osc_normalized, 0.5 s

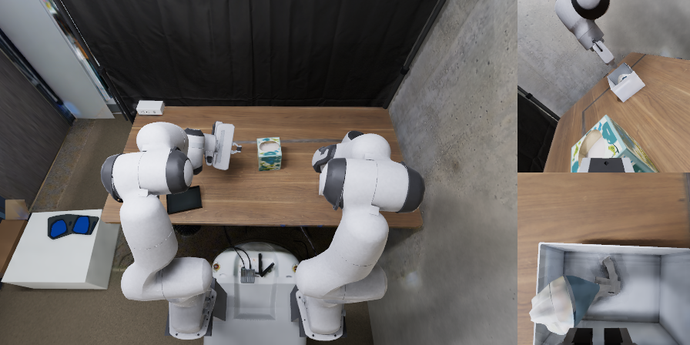R 480 -365 129, 2 1 -100, -11 -99 -1, 7. L 570 80 211, 8 -94 -34, -73 18 -66, 0. Camera -148 -31 1191, 52 2 -86, 1 -100 -2

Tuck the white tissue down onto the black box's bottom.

[0.002, -0.002, -0.002, 0.000, 0.000, 0.000, 0.74, 0.000, 0.000, 0.000, 0.000, 0.000, 0.000, 1.00]
